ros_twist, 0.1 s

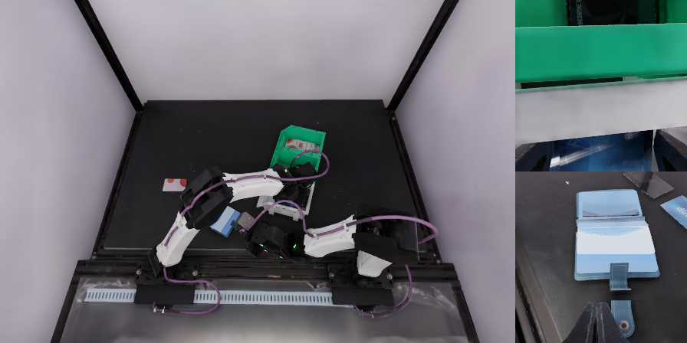R 120 66 72, 42 70 -58, 86 -51 0, 0. L 269 -106 33, 28 -19 -94, -33 -94 10, 66. Camera -182 -3 965, 51 3 -86, 2 -100 -2

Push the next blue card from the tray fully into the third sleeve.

right_twist: {linear: {x: 0.000, y: 0.000, z: 0.000}, angular: {x: 0.00, y: 0.00, z: 0.00}}
right_gripper: {position: 0.000}
left_twist: {linear: {x: 0.005, y: 0.011, z: 0.013}, angular: {x: 0.00, y: 0.00, z: 0.00}}
left_gripper: {position: 0.066}
